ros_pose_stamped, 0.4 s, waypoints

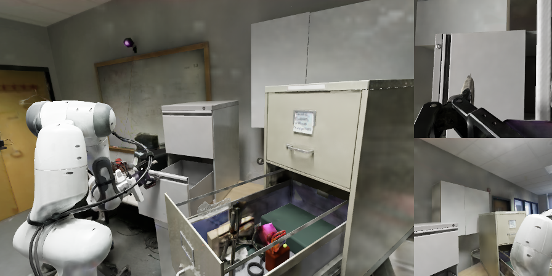R 527 218 376, 92 -31 25, 26 1 -96, 88. Camera -155 -573 764, 80 55 -23, 56 -83 -5
pose: {position: {x: 0.5272, y: 0.2183, z: 0.3761}, orientation: {x: -0.334, y: 0.514, z: -0.619, w: 0.492}}
gripper: {position: 0.0876}

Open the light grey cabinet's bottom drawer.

pose: {position: {x: 0.5307, y: 0.2248, z: 0.3608}, orientation: {x: -0.346, y: 0.522, z: -0.608, w: 0.488}}
gripper: {position: 0.0875}
